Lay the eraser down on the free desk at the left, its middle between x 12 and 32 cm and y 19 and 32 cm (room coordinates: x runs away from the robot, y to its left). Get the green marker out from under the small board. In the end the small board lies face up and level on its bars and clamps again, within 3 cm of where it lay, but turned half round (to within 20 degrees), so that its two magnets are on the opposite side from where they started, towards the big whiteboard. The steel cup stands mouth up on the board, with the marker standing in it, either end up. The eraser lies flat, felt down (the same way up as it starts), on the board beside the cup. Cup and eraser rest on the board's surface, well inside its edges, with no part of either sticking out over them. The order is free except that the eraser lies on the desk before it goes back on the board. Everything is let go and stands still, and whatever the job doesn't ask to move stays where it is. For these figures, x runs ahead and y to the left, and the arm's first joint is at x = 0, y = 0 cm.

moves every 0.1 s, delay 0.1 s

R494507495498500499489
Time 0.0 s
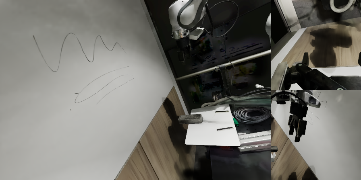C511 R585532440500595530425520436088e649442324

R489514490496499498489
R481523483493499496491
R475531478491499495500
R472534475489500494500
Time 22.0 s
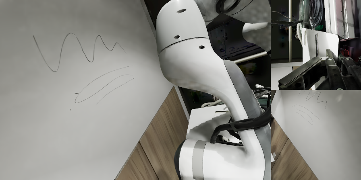C511 R553605345565529570487595472012e558481329

R500499500500500499488
R500499500500500499488
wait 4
R501493500502499498490
R501487501505499496490
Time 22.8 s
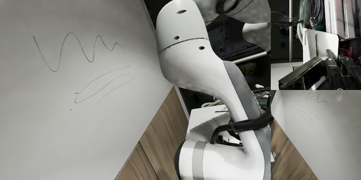C511 R553605345565529570487595473011e558482329

R501475501510499493490
R499466501513499491490
R493454502509499494491
R487446503503499498494
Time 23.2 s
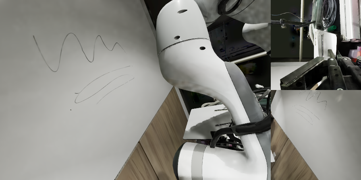C511 R553597347566517573494598482005e558482328

R481438509496502505500
R478425515493505509500
R478419523491510514500
R483418529489513517496
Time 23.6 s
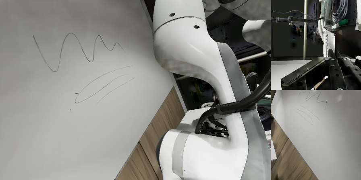C511 R545583348567521571490598481004e562474330

R489423532489516518496
R493430531489517518496
R497442528490518518496
R499452524490518518496
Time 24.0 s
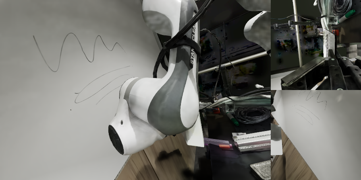C511 R537561357572539557469592475004e574458338

R501461521491519518496
R501467520492520517496
R500470519492521517496
R498471519493522517496
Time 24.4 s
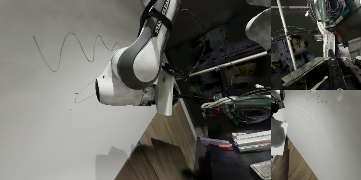C511 R535549365574555539450584478004e585450344

R496470518493522518496
R495469518494523518496
R496470516495524517496
R496471516496524516496
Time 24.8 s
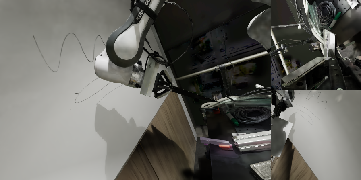C511 R534541372572567518434574485004e592446348

R498474515498525515496
R499477514500526513496
R500479513502528511496
R501480513503528510496
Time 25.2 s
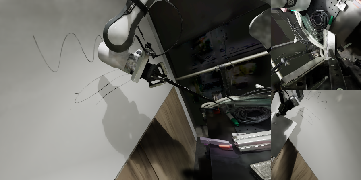C511 R533533378565576500424565501004e597444351

R502480513503528509496
R502479513503529509496
R502478513502529509496
R502478513502529509496
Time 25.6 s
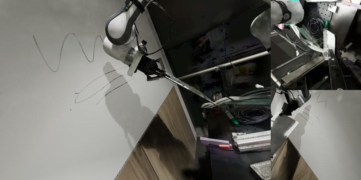C511 R534529384558580486423559524004e601443354

R502477514502529509496
R502478514503529508496
R502479514502529508496
R502480513502529507496
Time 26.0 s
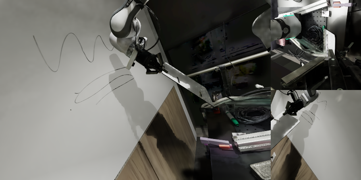C511 R535523390547584473429554546004e605442356

R502482514500529505496
R503484514499530504496
R503486515498530502496
R504487515497530501496
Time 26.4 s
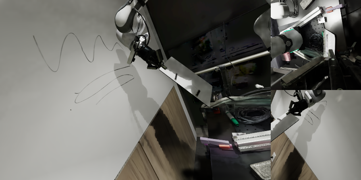C511 R537519396535586462443552564004e609441357

R504486515496530500496
R504485514496530500496
R503487508496521500496
R503487506496519500496
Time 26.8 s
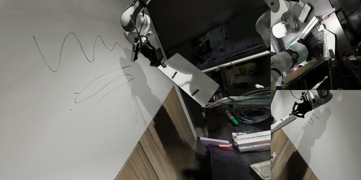C511 R538517403523585452463553576004e610441359

R502487504496518499496
R502487504496519499496
R501488502497514499496
R501488502497513500496
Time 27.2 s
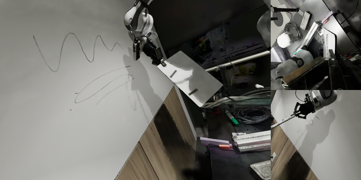C511 R540516406516583447476555580004e611441360

R501488501496512500496
R501488501496513500496
R502488503496514500496
R502488503496514500496
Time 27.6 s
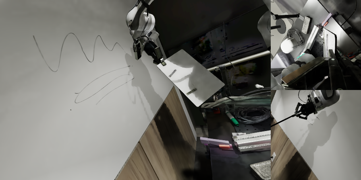C511 R540515408511583445485556581004e612441361

R501489500497511500496
R500489497497507501496
R499490495498505501496
R498490494498504501496
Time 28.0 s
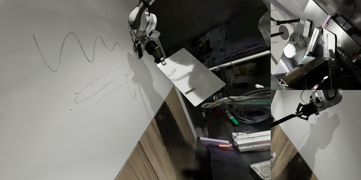C511 R541515410507582443491557581004e613441362

R498490494498503501496
R498490494498503501496
R500491495498502501496
R501494496
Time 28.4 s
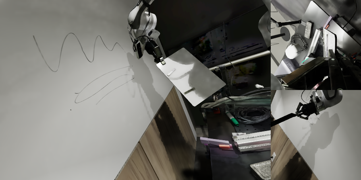C511 R540514409506581442493558581004e613441362

R501497498
hold
hold
R500502498
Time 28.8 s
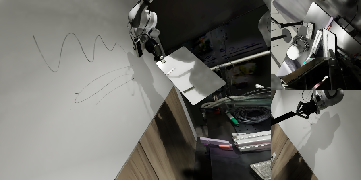C511 R541512409505581441493559580004e614441361

R500502498
R501510501498503500496
R502519504495507501496
R504532509492511502496
R505543514489515503496
R504544516491514503496
